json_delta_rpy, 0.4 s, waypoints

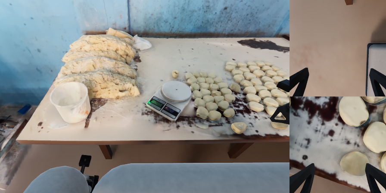R 389 -470 67, 30 11 -95, 37 -93 1, 74. L 238 339 -227, 32 22 -92, -2 -97 -24, 89. Base. Camera 62 60 515, 70 -1 -72, -1 -100 0

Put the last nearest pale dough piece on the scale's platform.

{"right": {"position": {"x": -10.2, "y": 139.1, "z": -15.9}, "rotation": {"roll": 0.4, "pitch": 0.0, "yaw": 3.0}, "grip": 0.84}, "left": {"position": {"x": 0.1, "y": 0.0, "z": -0.2}}}
